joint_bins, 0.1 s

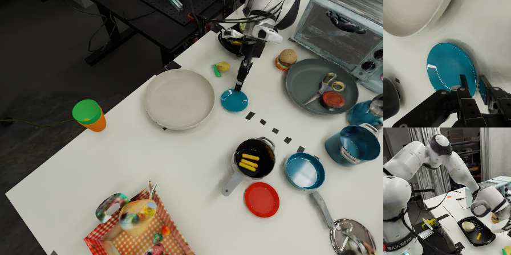R joints 31 58 -38 -124 67 188 -73, 516 -280 24, 20 -59 -78, -22 75 -63, 20. Camera 699 -755 654, -29 34 -89, 76 65 0

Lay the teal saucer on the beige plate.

127 128 129 128 128 128 127 57
